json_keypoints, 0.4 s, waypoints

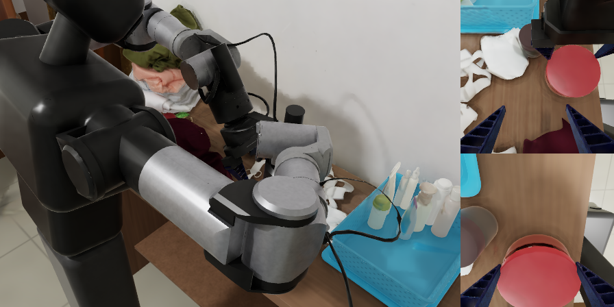R 240 -327 51, 0 0 -100, -100 -9 0, 95. L 308 -222 124, 5 -57 -82, -100 -8 0, 80. Camera -229 -708 790, 52 57 -64, 74 -67 0
{"right": {"points": [240.2, -327.1, 170.8, 297.2, -322.2, 50.7, 182.8, -332.0, 50.9]}, "left": {"points": [302.0, -152.8, 222.5, 257.9, -225.8, 124.4, 357.6, -217.7, 124.5]}}

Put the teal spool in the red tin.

{"right": {"points": [242.0, -328.0, 162.1, 291.5, -323.7, 42.0, 192.2, -332.3, 42.2]}, "left": {"points": [302.0, -152.9, 222.8, 257.1, -225.6, 124.8, 357.1, -218.1, 124.7]}}
